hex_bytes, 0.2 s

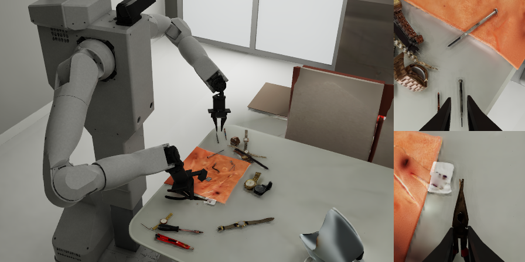R -24 1250 1372, 40 91 -5, -18 3 -98, 17. L 103 1220 1799, 1 94 -33, -100 0 -4, 19. Camera 1292, 0 56 83, 100 0 0

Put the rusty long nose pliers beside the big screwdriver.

7DC7F8851805807805D7E800800800800800800C73
